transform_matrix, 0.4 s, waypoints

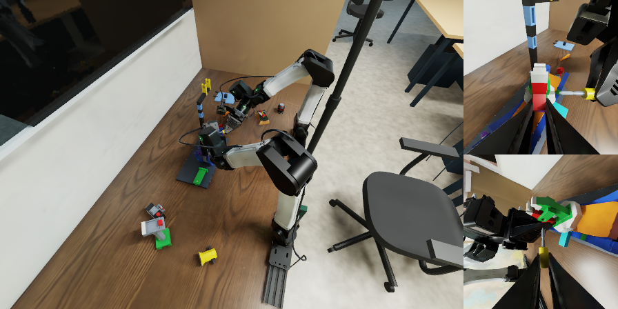R 326 -79 157, 29 88 -36, 26 -44 -86, 12. L 381 -27 141, 46 -76 -45, -85 -52 0, 16. Camera 117 508 782, 19 -59 -79, -95 -31 0
right matrix: 0.920 0.264 0.290 0.326 -0.153 -0.440 0.885 -0.079 0.361 -0.858 -0.364 0.157; gripper: 0.012
left matrix: 0.239 -0.855 0.461 0.381 -0.386 -0.519 -0.763 -0.027 0.891 0.004 -0.454 0.141; gripper: 0.016

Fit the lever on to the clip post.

right matrix: 0.920 0.263 0.290 0.326 -0.153 -0.440 0.885 -0.079 0.360 -0.859 -0.365 0.157; gripper: 0.000
left matrix: 0.231 -0.874 0.428 0.379 -0.392 -0.486 -0.781 -0.026 0.891 0.012 -0.455 0.140; gripper: 0.000
